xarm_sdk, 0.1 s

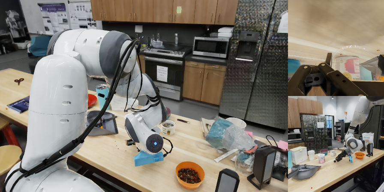R 539 100 30, 59 56 -58, -67 74 3, 78. Camera -152 -312 679, 80 42 -43, 45 -89 -3
arm.set_servo_cartesian([538.7, 99.5, 29.8, 176.6, 54.2, -140.8])
arm.set_gripper_position(746)

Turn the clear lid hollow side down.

arm.set_servo_cartesian([520.0, 80.3, 2.7, 179.9, 40.2, -137.3])
arm.set_gripper_position(359)
